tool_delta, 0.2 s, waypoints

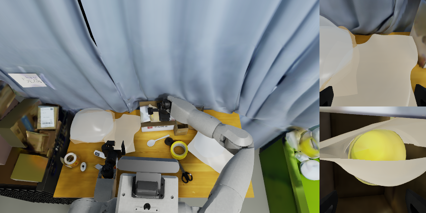R 21 1262 666, -21 96 17, -13 -20 97, 75. L -261 1256 466, 4 37 93, 100 -1 -4, 89. Camera 1398, 1 87 50, 100 -1 0

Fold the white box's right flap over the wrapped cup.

R500503485497500499501 L500500500
